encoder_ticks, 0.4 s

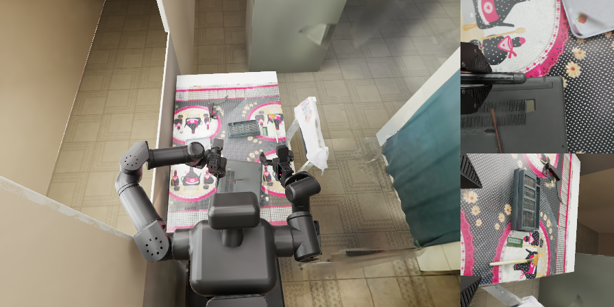R joints 2 -13 -9 -146 -33 82 -12, 487 -230 151, 82 12 -56, 15 -99 0, 108. L joints -102 34 -113 -108 166 25 69, 393 57 88, 5 3 -100, -20 -98 -4, 17. Camera -117 1 1301, 46 -1 -89, -4 -100 -1
2072,1900,1945,385,1671,2980,1914,108,892,2433,757,822,3932,2327,2828,17

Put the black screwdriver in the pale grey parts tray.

2072,1900,1945,385,1671,2980,1914,108,876,2406,746,945,3858,2514,2768,0
